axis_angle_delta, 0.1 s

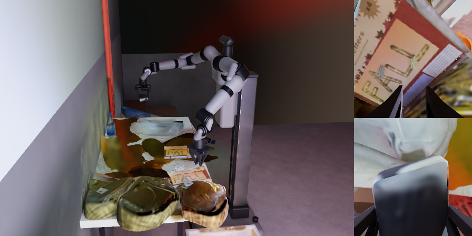R 509 -320 211, 4 1 -100, 99 10 4, 66. L 240 528 112, 0 0 -100, -68 74 0, 23. Camera 480 1865 840, -9 -93 -34, -100 10 0

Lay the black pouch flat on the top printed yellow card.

right position: -0.7 7.2 -5.0; rotation: 0.05 0.35 0.93 9.0; gripper: 5.5
left position: 0.0 0.0 0.0; gripper: 2.5
